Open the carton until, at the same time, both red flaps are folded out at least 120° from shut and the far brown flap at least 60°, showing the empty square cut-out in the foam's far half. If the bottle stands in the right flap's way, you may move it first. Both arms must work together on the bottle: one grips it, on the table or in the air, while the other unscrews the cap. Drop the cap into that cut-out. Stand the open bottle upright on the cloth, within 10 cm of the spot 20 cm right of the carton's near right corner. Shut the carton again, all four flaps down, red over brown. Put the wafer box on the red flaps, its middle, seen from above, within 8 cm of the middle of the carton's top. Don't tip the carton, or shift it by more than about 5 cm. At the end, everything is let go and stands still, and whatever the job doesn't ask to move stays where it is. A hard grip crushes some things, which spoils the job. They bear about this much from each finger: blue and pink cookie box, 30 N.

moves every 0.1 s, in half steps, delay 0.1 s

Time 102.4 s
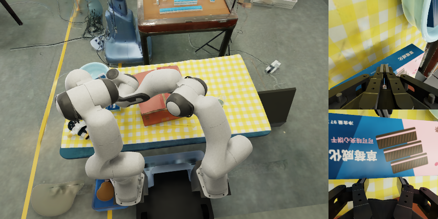C562 R421774422493598518499481598051e520669355 L391773421549571551503440580001e427645337

R491374491 L529378494497498493499
R489378492 L529380494497498493499
R487380492 L527384492497498493499
R485380492495498503500 L525384491497496493499
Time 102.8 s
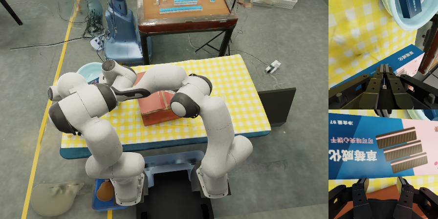C562 R421755421493598520501480598051e524661350 L392755421549571550504441580001e428637323

R483378494495498503500 L523382493497496492499
R482376496493498503500 L521382495497496492499
R480410497493496503500 L521416495497496492499
R480446499493496503500 L521452497497498492499
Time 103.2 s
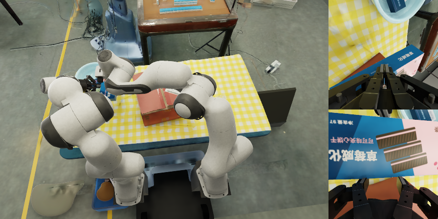C562 R422738421493598520502480598051e527655347 L392737421548571551504440580001e429633311

R480480499493496503500 L521484497497498492499
R480498499493496503500 L519506497495498491499
R478502499493496503500 L519510497493498491499
R478500499493496503500 L516508498495498493499
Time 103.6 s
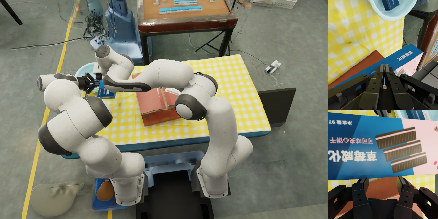C562 R422734420494598520502480598051e527654346 L393733420548571552503440580001e429632306

R476500501493496505500 L516504502495500493499
R475496503495498505500 L514502502497500495499
R475494505497498506500 L514500504
R477494505 L514500504
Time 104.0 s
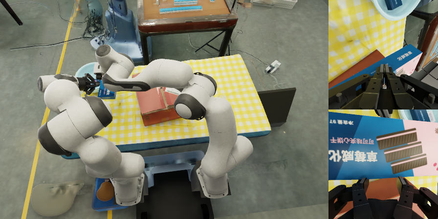C562 R422734420494598517500483599051e527655346 L393733420549571552500441581001e429632306

R477492503 L514500504
R477492503501500506500 L516500504
R478490501501502506500 L516500504
R478490501501502506500 L516500504
R478490501501502506500 L516500504
R478490501501502506500 L516500504
R508490501503502505500 L546502504499504496499
R538488501 L576502505499504494499
R550488501504500503500 L586502504501504494499
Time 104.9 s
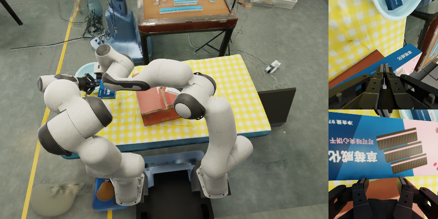C562 R423735421495599516500484599051e528655347 L394734420549571551500441581001e429632306

R571484498 L609500501501504492499
R582480493506500503500 L620496497503502490499
R574478488508502503500 L612492494506500489499
R579478485510502503500 L617490490506500489499
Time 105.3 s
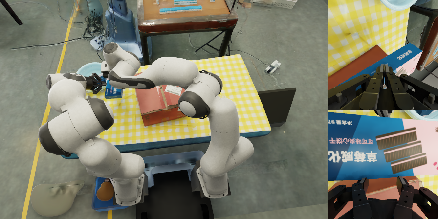C562 R433736423497599514499486599051e532652346 L404735422550571550501443582001e430631305

R581478483510502503500 L619490488506500489499
R571482484510500503500 L609488489506502489499
R577482485510500503500 L617488490506502489499
R581484485508500503500 L620488493506502489499
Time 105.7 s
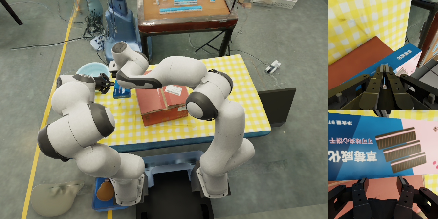C562 R447734422500599516498484599051e539645340 L418735421552569550499442581001e431631300

R571486486507502505500 L610490493505500491499
R577486487508502503500 L614490492503500490499
R581486487510502503500 L618488492503502490499
R571488486510502503500 L608488491503502490499
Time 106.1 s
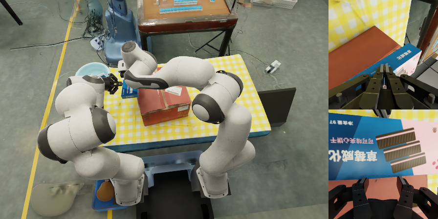C562 R459734423502599516498484599051e544640335 L430736422553568551497441581001e432630298

R577488487510502503500 L614486492505502491499
R581488487510502503500 L618486492506502489499
R570488488510502503500 L610486493505502491499
R577488487510502503500 L614486492505502491499
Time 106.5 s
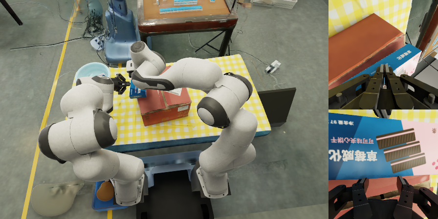C562 R470733423503599516497484599051e548637330 L441736422554566552496441581001e433630296

R581490487510502503500 L618486492505504491499
R571490486508502503500 L608486491505504491499
R577492487508502503500 L614486492505504491499
R579494487510502503500 L618486492507504493499
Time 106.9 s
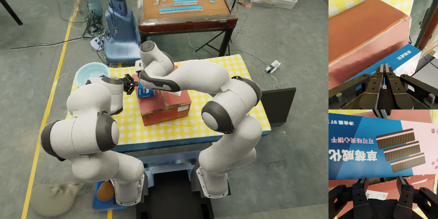C562 R484732423506598517496483599051e552634323 L455737422556564552493441581001e435630296

R562496487510502503500 L600486494507504493499
R553506485510504503500 L590496492507506495499
R539516483507504505500 L577506495505506495499
R520530485507504505500 L559520496505506497499
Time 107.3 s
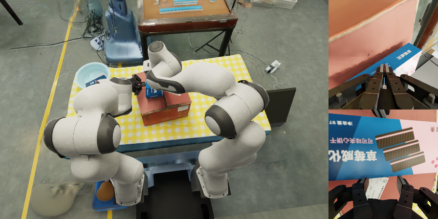C562 R493732423507598518496482598051e554632319 L464737421557563553491441580001e436630297

R508542487507502507500 L547534499505506497499
R500540488507502507500 L540538504504506499499
R495536489507502505500 L535538507502506498499
R493532491505502505500 L535532509502506498499
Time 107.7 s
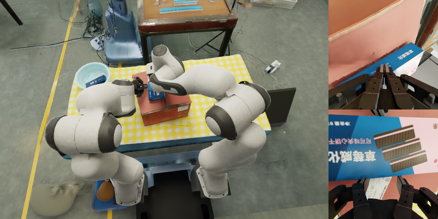C562 R496737422506598519496481598051e554632318 L466740420557562554491439579001e437630298

R495530493506504503500 L535528511502506498499
R495526495506504503500 L535522511502506498499
R495526495504504503500 L535522511500506498499
R505522495504504503500 L525520512500506498499
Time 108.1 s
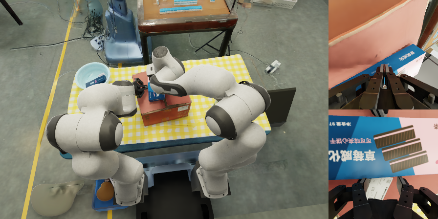C562 R496738422506598519496481598051e554632318 L467742419557562554491439579001e437630299

R513520494504504503500 L515520510500506498499
R523516495504504503500 L505518511500506498499
R533512495504504503500 L496516512500506498499
R543478494504504503500 L482480512500506498499
R554442491 L470446512500506500499
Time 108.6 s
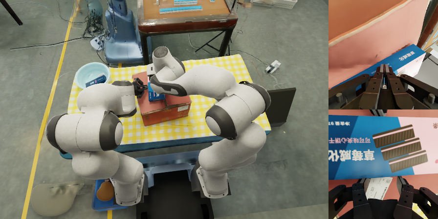C562 R496738422505598519496481598051e554632318 L466742419558561554491439579001e437630299

R564406489 L460408513
R573376486 L447374517
R570380480503504496513 L451382515508496497520
R564400477501504494513 L458410512508496497520
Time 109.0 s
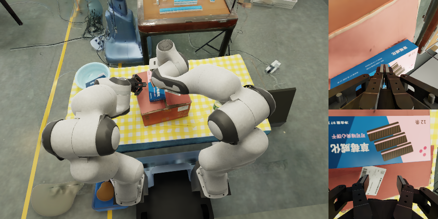C562 R500723424502598521497479598052e556631312 L464730420560563550494441581002e435630293

R552440475499504494512 L467448507506496499520
R546464476497504495522 L473474504502498500528
R541478480497504495521 L473486504500498502522
R543480482497504495520 L473486504500498502520
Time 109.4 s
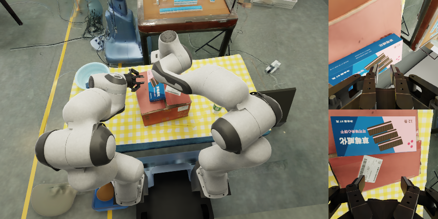C562 R502714423502597522497478597070e557630306 L463724420560561552493439579029e433630287

R543482482497504495509 L473484506502496502507
R541488482497504495500 L473476508504496503521
R539494479497504495500 L473472508504496503521
R537498479497504495500 L471470508504496503519
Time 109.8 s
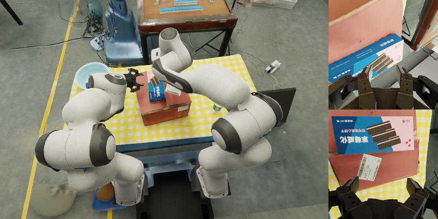C562 R503712424502597522496478597085e558630306 L462724420560561551493440580057e433630287

R537500479497504495500 L471468508504496501528
R537500479497504495500 L471468508504496501521
R533500480 L473470508502496500521
R525502483 L475474509502496502512
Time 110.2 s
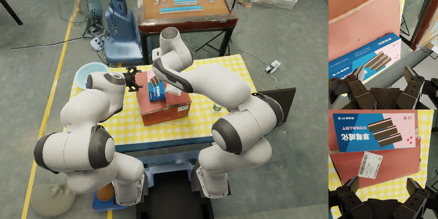C562 R505711423504598521497479598085e558630305 L462721420560561551493440580084e432630285

R514504486 L475480509
R508506489 L476482511
R501506494 L476486511
R498504500 L476486511
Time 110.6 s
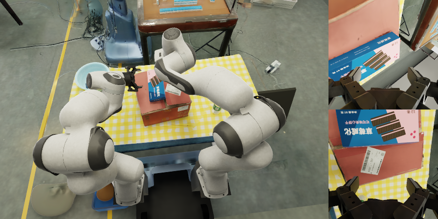C562 R508711421505598520498480598085e558630302 L461720420560561551493440580085e432631284

R495502505 L478486511
R493500507 L487488508
R493500507 L495492505
R493500507
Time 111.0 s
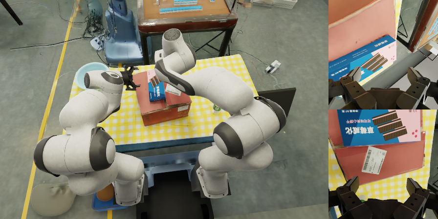C562 R508712420505598520498480598085e559630302 L458719421559561553492439579085e433630284

R493500505
R495502505
R495502503
R495502503
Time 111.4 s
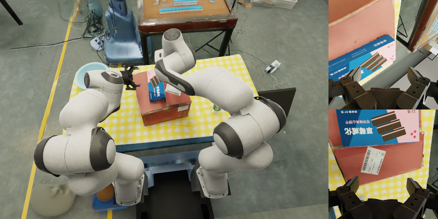C562 R508712420505598521498479598085e559630302 L459718421559561553492439579085e433630284

R495502503
R497502504
R497502504
R497502504
R497502504
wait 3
R498496502
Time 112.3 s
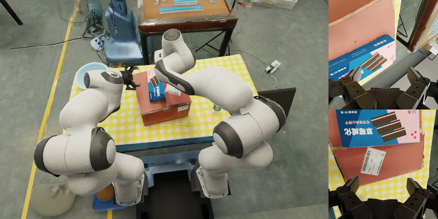C562 R507712421505598521498479598085e558630302 L459718421559561553492439579085e433630284

hold
hold
hold
hold
hold
hold
L498502502
L498502502
L498502500
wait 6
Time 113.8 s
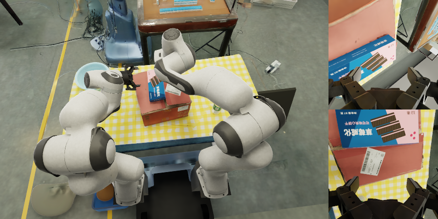C562 R507712421505598521497479598085e558630303 L459718421559561553492439579085e433630284

hold
hold
hold
hold
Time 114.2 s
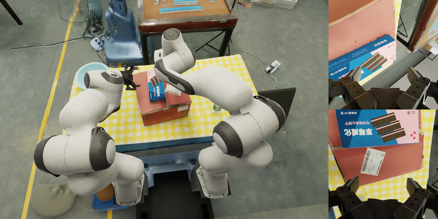C562 R507712421505598521497479598085e558630303 L459718421559561553492439579085e433630284

done
